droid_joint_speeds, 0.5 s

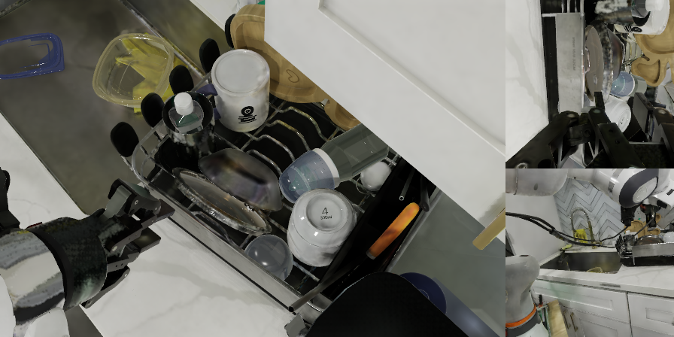R joints 71 -50 -77 -121 -14 137 37, 604 -92 235, 47 51 -72, 48 53 70, 35. Camera 692 -313 780, 3 46 -89, 100 -7 0

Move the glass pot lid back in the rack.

[-0.11, 0.33, 0.01, -0.01, 0.50, 0.03, -0.34, 0.60]
